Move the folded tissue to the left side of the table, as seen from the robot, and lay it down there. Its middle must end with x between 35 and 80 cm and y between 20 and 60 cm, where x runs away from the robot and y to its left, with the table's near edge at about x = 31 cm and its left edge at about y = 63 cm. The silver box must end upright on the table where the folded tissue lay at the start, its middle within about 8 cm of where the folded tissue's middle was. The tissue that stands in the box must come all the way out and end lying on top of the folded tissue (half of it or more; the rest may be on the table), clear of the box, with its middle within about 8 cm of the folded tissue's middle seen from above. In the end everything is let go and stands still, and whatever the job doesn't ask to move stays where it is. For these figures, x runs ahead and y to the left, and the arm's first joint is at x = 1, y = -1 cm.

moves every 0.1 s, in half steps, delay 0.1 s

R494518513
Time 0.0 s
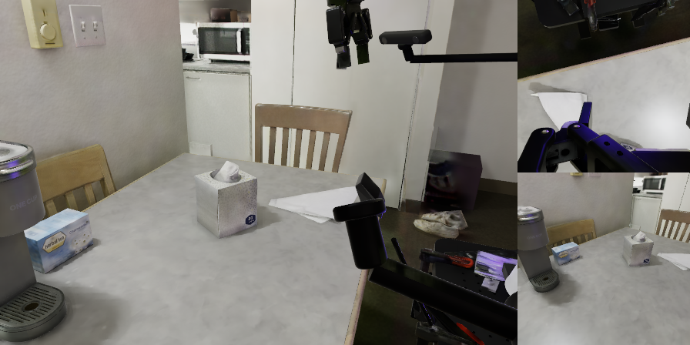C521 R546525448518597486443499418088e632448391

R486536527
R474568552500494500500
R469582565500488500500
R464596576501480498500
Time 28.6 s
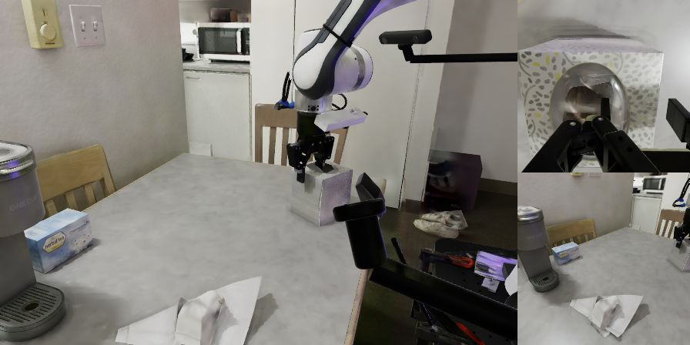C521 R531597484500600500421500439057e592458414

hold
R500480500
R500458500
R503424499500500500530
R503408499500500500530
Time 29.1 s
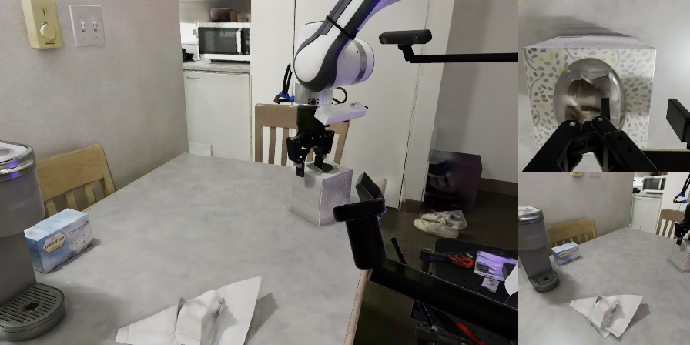C521 R531591484500600500421500439059e596456412

R503402499499500497528
R503404499499500497519
R502424501499500497510
R501442498
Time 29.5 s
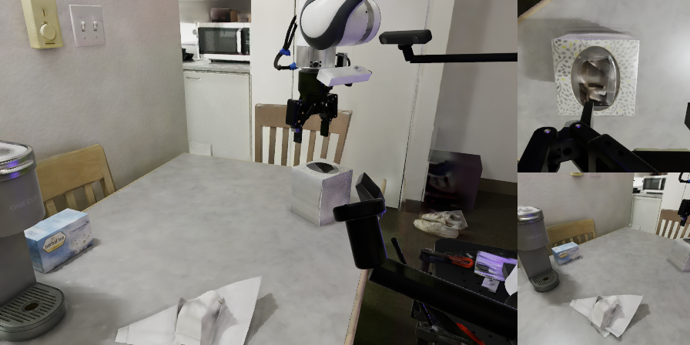C521 R531570484500600500421500439087e606452407

R500476500
R500496500
R500506500
R499502502
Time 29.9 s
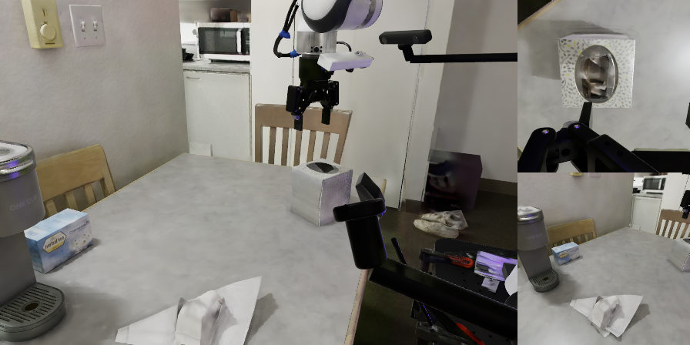C521 R531565483500600500421500439087e609451406

hold
hold
hold
hold
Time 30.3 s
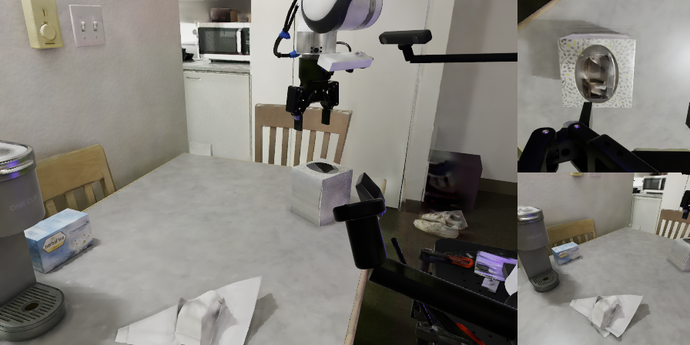C521 R531565484500600500421500439087e608451406

hold
hold
hold
hold
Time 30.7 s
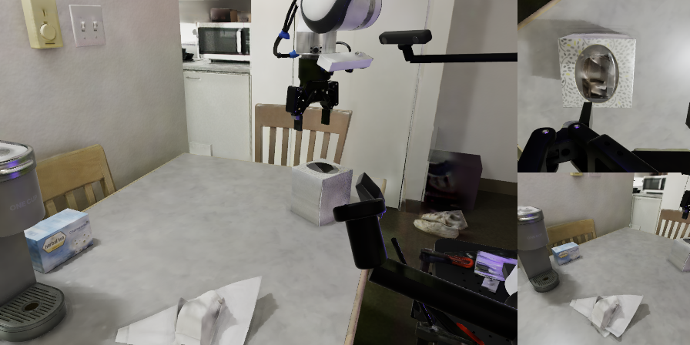C521 R531565484500600500421500439087e608451406

hold
hold
hold
hold
